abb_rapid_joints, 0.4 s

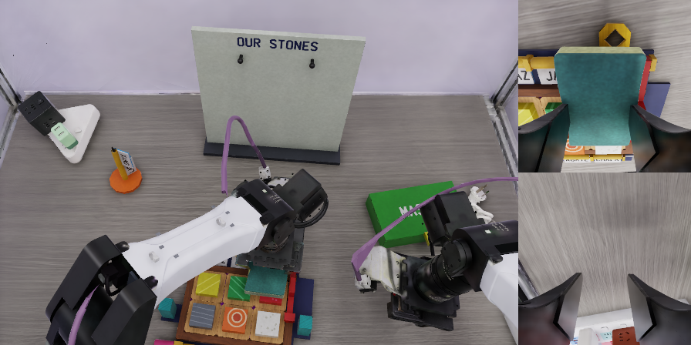R joints 9 77 55 -63 -15 -73, 218 -259 105, 4 27 -96, 99 -13 0, 47. L joints -47 128 103 -54 -10 -38, 312 -22 51, 26 -4 -96, -14 -99 0, 55. Camera -11 2 861, 54 -1 -84, -1 -100 1
T_ROB_R: MoveAbsJ [8.7,77.5,55.5,-63.3,-14.6,-72.6], vmax, fine, tool0;
T_ROB_R: g_MoveTo 47.3;
T_ROB_L: MoveAbsJ [-47.4,127.6,103.1,-53.6,-10.0,-38.4], vmax, fine, tool0;
T_ROB_L: g_MoveTo 54.7;

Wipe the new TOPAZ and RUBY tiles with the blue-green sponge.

T_ROB_R: g_MoveTo 47.7;
T_ROB_L: MoveAbsJ [-52.3,116.7,87.8,-49.7,-11.1,-43.8], vmax, fine, tool0;
T_ROB_L: g_MoveTo 13.8;
